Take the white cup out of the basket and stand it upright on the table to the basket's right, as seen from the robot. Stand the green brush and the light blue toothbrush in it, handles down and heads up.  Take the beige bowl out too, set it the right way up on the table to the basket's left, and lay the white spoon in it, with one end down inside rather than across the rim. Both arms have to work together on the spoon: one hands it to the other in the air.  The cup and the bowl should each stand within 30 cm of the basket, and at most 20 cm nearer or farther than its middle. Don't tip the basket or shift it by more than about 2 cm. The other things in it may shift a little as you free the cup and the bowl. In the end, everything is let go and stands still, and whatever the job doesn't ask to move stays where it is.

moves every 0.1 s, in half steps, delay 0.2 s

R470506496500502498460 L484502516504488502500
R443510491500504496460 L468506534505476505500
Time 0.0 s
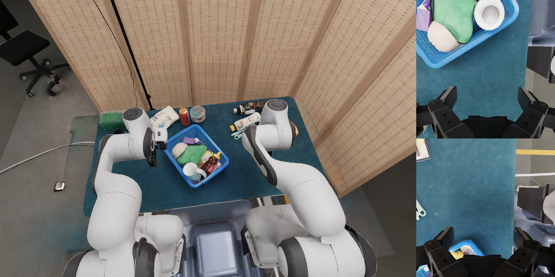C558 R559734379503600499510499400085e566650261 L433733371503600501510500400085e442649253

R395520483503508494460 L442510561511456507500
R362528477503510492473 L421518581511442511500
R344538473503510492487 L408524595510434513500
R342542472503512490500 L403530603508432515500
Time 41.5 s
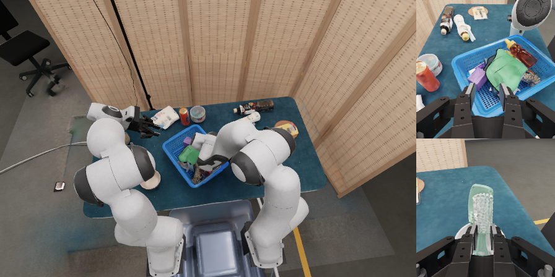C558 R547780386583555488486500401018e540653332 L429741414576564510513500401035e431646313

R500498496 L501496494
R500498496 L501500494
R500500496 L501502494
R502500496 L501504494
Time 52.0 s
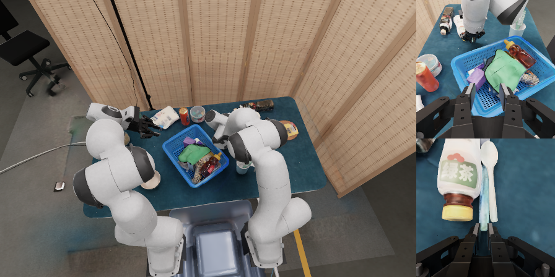C558 R532806449541588522548500412011e541671356 L429741413576564510513500401035e431645312

hold
hold
hold
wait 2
R509500489498508500490
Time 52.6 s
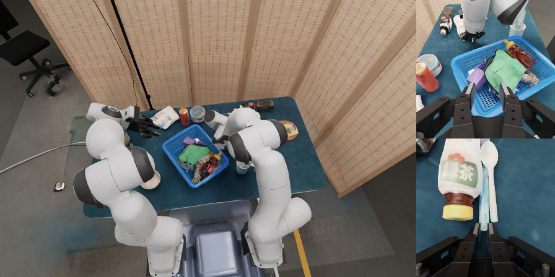C558 R532806449541588523548500412011e540671356 L429741413576564510513500401035e431645312

R517498480498516500490
R520498470500522500490
R519498464500526502490
R517484464498524502490
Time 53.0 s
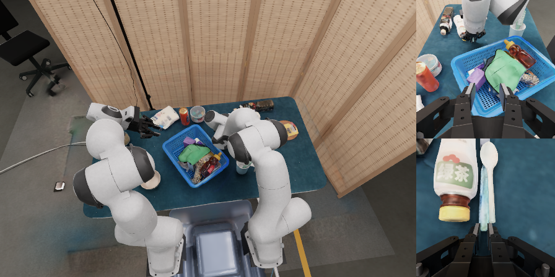C558 R533806447543588521544500410011e540671356 L429741413576564510513500401035e431645312

R512470467498522502490
R507452461498526504490
R502440450498532504490
R501460428498544504490
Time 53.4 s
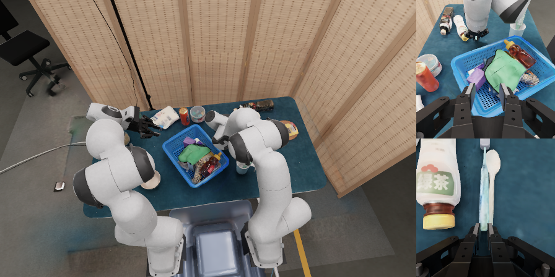C558 R536804443546587517534500406011e541668354 L429741413576564510513500401035e431645312

R499486409498554504490
R497526427497540506490
R496556451495526505490
R497558475495512505490
